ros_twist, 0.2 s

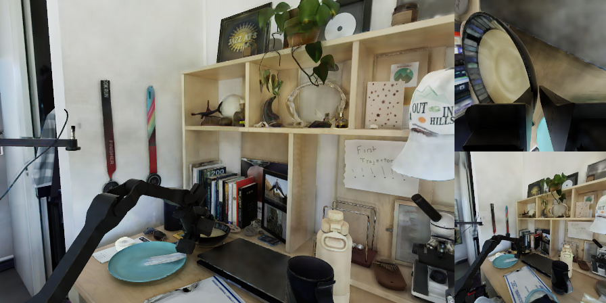R 536 206 58, 45 27 -85, -73 -44 -53, 6. Camera 17 -568 507, 65 75 -11, 76 -65 0

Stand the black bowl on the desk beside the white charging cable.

twist: {linear: {x: 0.001, y: -0.001, z: -0.015}, angular: {x: 0.00, y: 0.00, z: 0.00}}
gripper: {position: 0.000}
